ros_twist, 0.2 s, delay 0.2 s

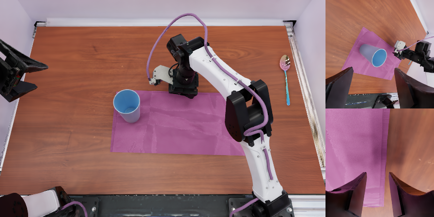R 408 -98 34, -3 9 -100, 100 -4 -4, 36. L 317 328 312, 64 -27 -72, 45 -62 64, 64. Camera 1 2 851, 38 0 -92, 0 -100 0

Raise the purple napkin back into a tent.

right_twist: {linear: {x: -0.001, y: 0.000, z: -0.025}, angular: {x: 0.00, y: 0.00, z: 0.00}}
right_gripper: {position: 0.036}
left_twist: {linear: {x: 0.000, y: 0.000, z: 0.000}, angular: {x: 0.00, y: 0.00, z: 0.00}}
left_gripper: {position: 0.064}
